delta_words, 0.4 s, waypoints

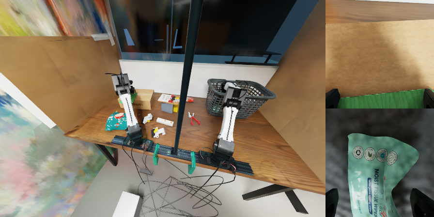R 538 557 711, 7 99 13, 89 0 -46, 78. L -347 492 897, 7 74 67, 99 3 -14, 89. Camera 621, 0 63 78, 100 0 0

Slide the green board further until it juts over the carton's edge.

R left 1 up 27 near 1 tipaway 1 tipright 1 close 1 L up 20 near 3 tipnear 2 ccw 1 tipright 1 open 1
